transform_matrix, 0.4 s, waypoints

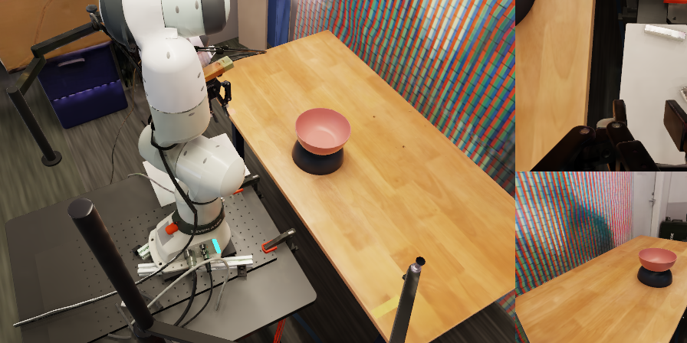R 174 311 128, 21 -43 -88, -98 -14 -16, 32. Camera -118 -618 1079, 25 56 -79, 91 -41 0
matrix: 0.056 -0.976 0.209 0.174 -0.890 -0.144 -0.433 0.311 0.452 -0.161 -0.877 0.128; gripper: 0.032

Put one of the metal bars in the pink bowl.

matrix: 0.508 -0.820 0.263 0.075 -0.728 -0.572 -0.377 0.331 0.460 0.000 -0.888 0.099
